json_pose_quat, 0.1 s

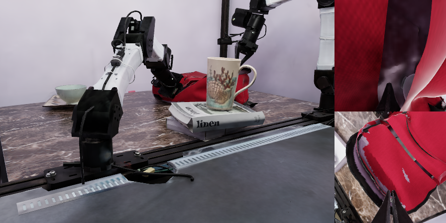R 323 -283 153, 12 37 -92, 86 -51 -9, 6. L 452 -94 26, 28 -69 -67, 10 -67 74, 0. Camera -552 563 269, 83 -49 -25, -51 -86 -1
{"right": {"position": [0.323, -0.283, 0.153], "rotation": [0.135, -0.856, -0.476, -0.148], "gripper": 0.006}, "left": {"position": [0.452, -0.094, 0.026], "rotation": [0.394, 0.907, 0.104, 0.108], "gripper": 0.000}}

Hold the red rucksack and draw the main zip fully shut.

{"right": {"position": [0.336, -0.291, 0.161], "rotation": [0.193, -0.810, -0.504, -0.229], "gripper": 0.000}, "left": {"position": [0.447, -0.085, 0.012], "rotation": [0.373, 0.916, 0.116, 0.090]}}
